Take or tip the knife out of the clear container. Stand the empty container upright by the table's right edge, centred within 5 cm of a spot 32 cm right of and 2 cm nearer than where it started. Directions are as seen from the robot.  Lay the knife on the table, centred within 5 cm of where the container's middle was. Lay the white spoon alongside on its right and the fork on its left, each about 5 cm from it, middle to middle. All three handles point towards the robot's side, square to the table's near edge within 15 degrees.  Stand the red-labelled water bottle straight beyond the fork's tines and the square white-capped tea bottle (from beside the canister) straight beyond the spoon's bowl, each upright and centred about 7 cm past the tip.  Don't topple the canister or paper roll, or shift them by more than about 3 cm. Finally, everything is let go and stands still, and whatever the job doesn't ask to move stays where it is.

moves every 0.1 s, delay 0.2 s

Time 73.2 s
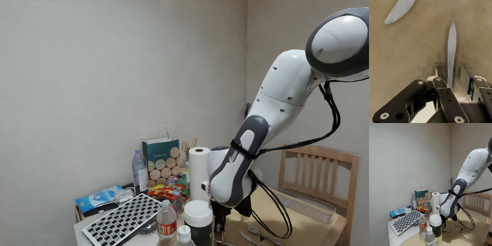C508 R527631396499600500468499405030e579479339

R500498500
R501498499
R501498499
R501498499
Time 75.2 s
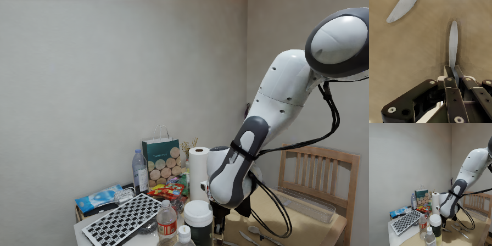C508 R527630396499600501468501405007e579478338

R502478498
R502485497
R502494496
R502499496
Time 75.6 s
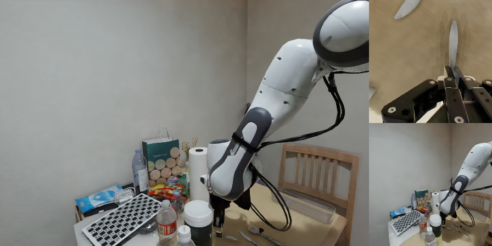C508 R527623397499600503468502405007e580475336

R502502496
R501502497
R500501498
hold
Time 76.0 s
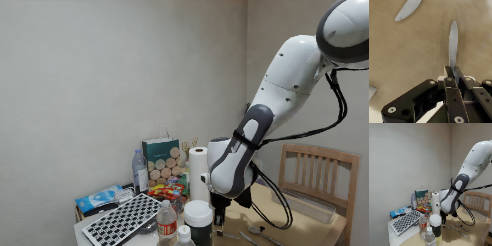C508 R527622396499600502468502405007e581473335

hold
R498500500
R498500501
R497500501
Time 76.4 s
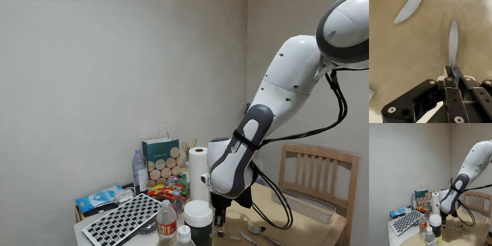C508 R528622396500600501468501405007e581473335

R498500501
R498500501
R498500501
hold
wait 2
